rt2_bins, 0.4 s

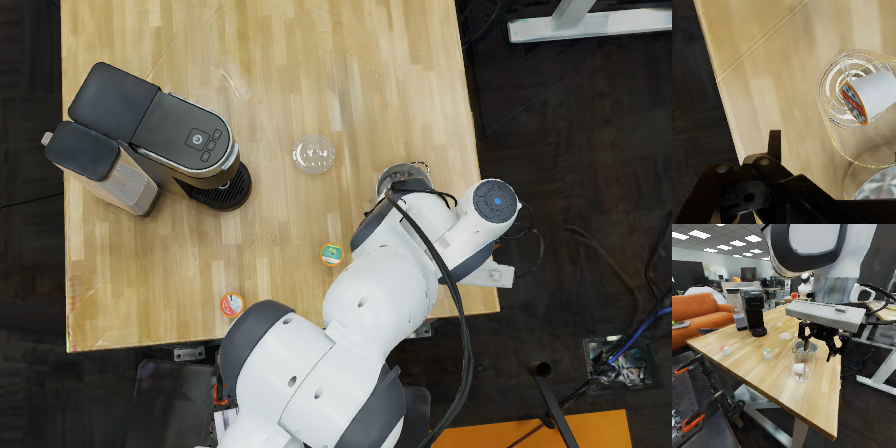R 462 -301 136, 0 1 -100, 0 100 1, 76. Camera 192 -96 1471, 21 2 -98, 10 -100 0

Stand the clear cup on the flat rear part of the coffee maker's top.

0 127 129 96 128 129 128 157
